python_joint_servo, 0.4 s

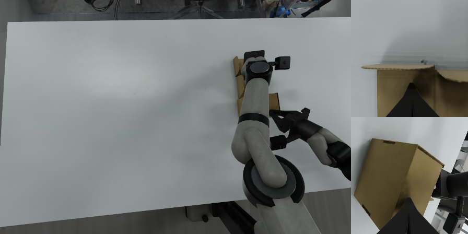R joints -55 46 -87 -129 -26 49 -19, 406 7 110, 62 35 -70, 62 34 71, 0. L joints -53 6 -58 -44 0 6 -46, 599 3 19, 22 -44 -87, -97 2 -26, 0. Camera 347 381 624, 12 -8 -99, -7 -100 7
right.servo_j([-0.955, 0.808, -1.523, -2.246, -0.448, 0.853, -0.334])
right.gripper.move(0.000)
left.servo_j([-0.932, 0.107, -1.012, -0.762, -0.008, 0.110, -0.805])
left.gripper.move(0.000)

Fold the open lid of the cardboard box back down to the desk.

right.servo_j([-0.954, 0.813, -1.520, -2.246, -0.443, 0.842, -0.338])
left.servo_j([-0.925, 0.105, -1.004, -0.758, -0.018, 0.107, -0.806])
